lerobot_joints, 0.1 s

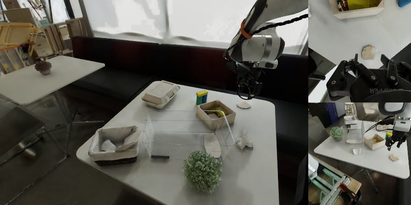R joints -7 31 -34 -125 33 149 63, 407 -384 84, 1 -2 -100, 78 -63 2, 72. Camera 272 471 573, 55 -62 -56, -77 -63 -7
{"j1.pos": -6.9, "j2.pos": 31.4, "j3.pos": -34.4, "j4.pos": -124.7, "j5.pos": 32.7, "j6.pos": 148.8, "j7.pos": 62.8, "grip.pos": 82}

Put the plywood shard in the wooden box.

{"j1.pos": -11.3, "j2.pos": 36.4, "j3.pos": -32.3, "j4.pos": -119.9, "j5.pos": 34.7, "j6.pos": 147.0, "j7.pos": 61.0, "grip.pos": 83}
